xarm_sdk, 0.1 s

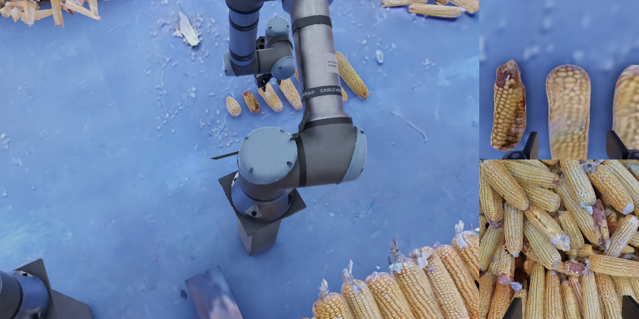R 368 -368 843, 46 -1 -89, 0 -100 1, 87. L -489 617 87, 0 0 -100, -2 100 0, 63. Camera 327 82 1410, -40 20 -90, 44 90 0
right.set_servo_cartesian([368.0, -367.9, 843.4, 179.3, -27.5, 0.5])
right.set_gripper_position(843)
left.set_servo_cartesian([-489.1, 617.0, 86.6, -179.8, 0.2, -178.6])
left.set_gripper_position(615)

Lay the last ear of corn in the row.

right.set_gripper_position(850)
left.set_servo_cartesian([-481.4, 622.9, 105.4, -180.2, -0.6, -178.7])
left.set_gripper_position(847)
